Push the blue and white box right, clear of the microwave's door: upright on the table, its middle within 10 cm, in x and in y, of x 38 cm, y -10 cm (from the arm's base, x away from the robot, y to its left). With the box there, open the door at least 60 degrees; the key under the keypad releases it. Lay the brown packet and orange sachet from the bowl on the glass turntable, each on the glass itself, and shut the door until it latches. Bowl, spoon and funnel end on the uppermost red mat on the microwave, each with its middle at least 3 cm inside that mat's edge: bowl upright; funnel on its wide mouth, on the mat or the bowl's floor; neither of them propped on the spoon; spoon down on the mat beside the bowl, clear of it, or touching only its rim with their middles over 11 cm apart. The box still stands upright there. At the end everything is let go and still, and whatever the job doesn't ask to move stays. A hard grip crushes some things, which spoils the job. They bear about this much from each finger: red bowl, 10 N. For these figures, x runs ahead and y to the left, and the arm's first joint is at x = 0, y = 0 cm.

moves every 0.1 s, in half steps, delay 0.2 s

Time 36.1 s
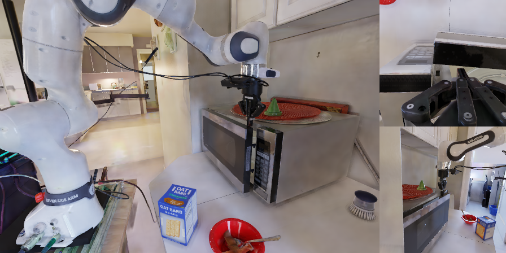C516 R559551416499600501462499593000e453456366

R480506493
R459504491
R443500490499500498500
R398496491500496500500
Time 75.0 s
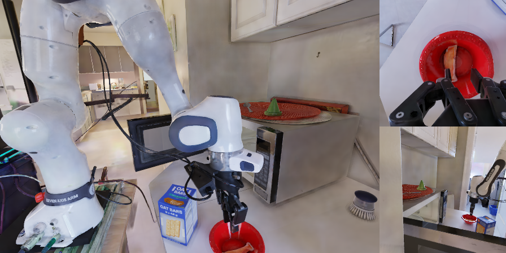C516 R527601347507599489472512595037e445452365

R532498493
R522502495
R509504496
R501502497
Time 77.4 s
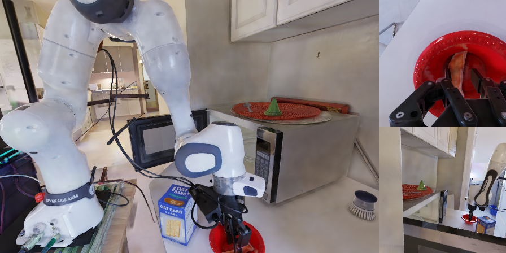C516 R529619344506599485468516593037e460462367

R515514496502496495500
R514514496502496495500
R512514497503496497500
R508514499
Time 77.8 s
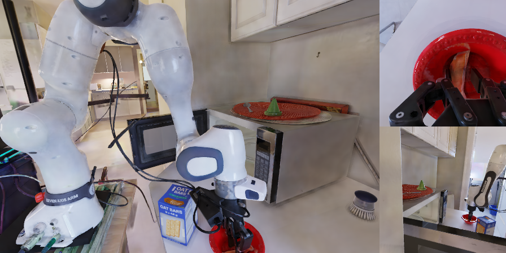C516 R530620344507599485467516593037e462464367

R506510498
R504506500502500499463
R503502503500500500463
R502500504500500500467
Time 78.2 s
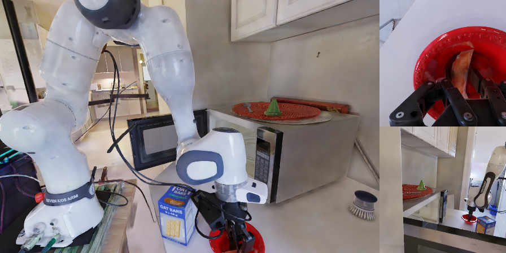C516 R531621343508599486466516593033e463465366

R499498503500500500476
R498498501500500500479
R498498501500500500479
R498498501500500500479
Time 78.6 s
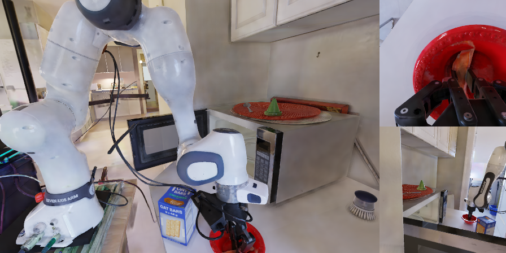C516 R531622344508599487466515593021e463465366

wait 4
R496474502
R496450500
R485406496
R470368491
R459358491
R451364493
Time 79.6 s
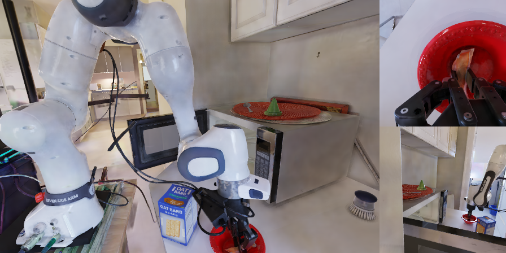C516 R533615343510599486466516593020e458461365

R454406498
R460444498
R467476499
R474492496
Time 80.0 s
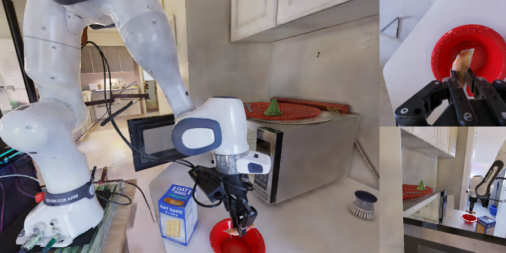C516 R530599343510599488467515593020e446453364

R480496493495498504490
R484494494
R487492495
R493492499
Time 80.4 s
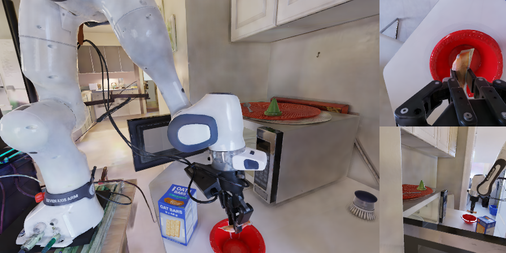C516 R528599342509599487465515592020e443451364

R496492500
R498494501
hold
hold
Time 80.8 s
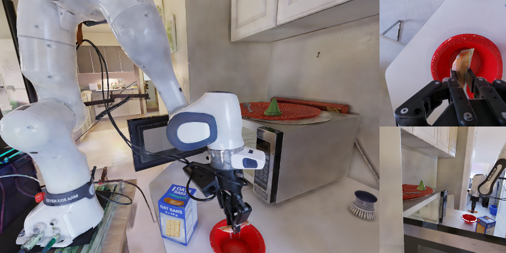C516 R527598342509599486466516593020e442451364

hold
hold
hold
R508492529505510496490
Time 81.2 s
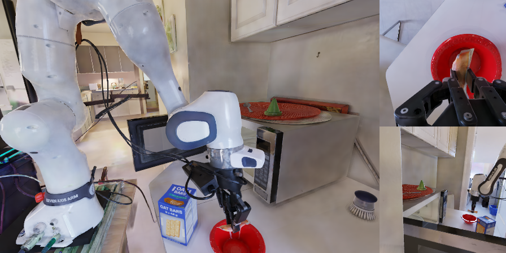C516 R527597342509599486466516593020e442450364

R513480562510518493490
R523462610519532488490
R530448646525542483490
R529442668529546481490
R527440674531546480490
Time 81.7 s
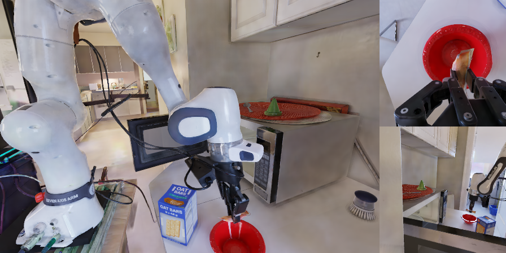C516 R530594354512599490479512597020e439449365

R523448675532542478490
R524458673531538476490
R522472673532532473490
R522484673531526471490
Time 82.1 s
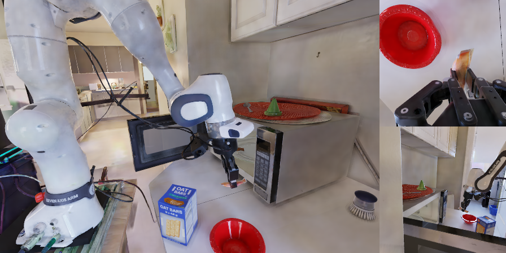C516 R535585381522598501500499600020e434448369

R522498673529516472490
R522510673527510471490
R524524673524506470490
R527534674524502470490
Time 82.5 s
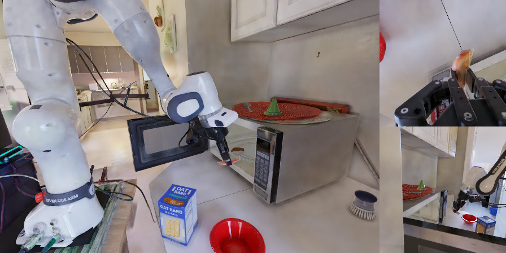C516 R537581408537592512507484598020e434448375

R541540665521500469490
R559544657521500467490
R595548635517502469490
R623556619515502470490
